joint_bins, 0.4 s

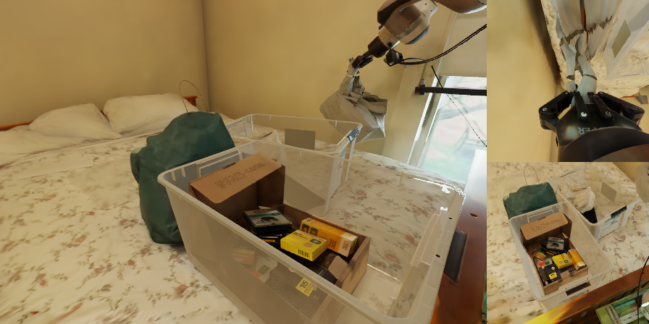R joints -16 22 -20 -86 49 138 -60, 720 -377 358, 70 0 -71, -1 100 -1, 13. Camera 168 783 441, 68 -60 -42, -66 -75 -1

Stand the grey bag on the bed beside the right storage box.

125 147 136 128 145 142 111 1
